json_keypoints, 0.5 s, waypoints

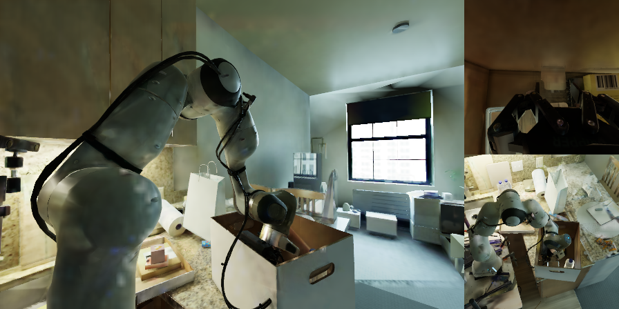R 394 -54 55, -43 19 -88, 41 91 -1, 62. Camera -107 -349 498, 81 59 1, 59 -81 -1
{"arm": {"points": [445.8, -76.7, 161.2, 377.5, -91.0, 55.5, 411.2, -16.8, 55.1]}}

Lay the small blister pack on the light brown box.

{"arm": {"points": [443.8, -76.3, 143.1, 377.0, -87.0, 37.0, 408.3, -18.2, 37.3]}}
